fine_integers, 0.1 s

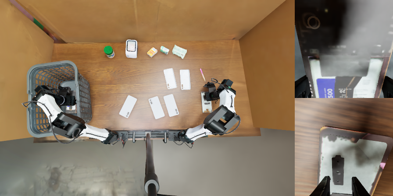R 292 -456 35, 2 2 -100, 17 -98 -2, 24. L 245 557 105, -1 -1 -100, 3 -100 1, 76. Camera 141 1 1019, 15 0 -99, 0 -100 0
29229,-45619,3546,-31096,-2696,-332,2400,24489,55749,10450,31310,532,-198,7618

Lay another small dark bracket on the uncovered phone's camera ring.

29238,-45633,3563,-31103,-2698,-347,2394,25214,56418,16777,32476,414,1448,6932
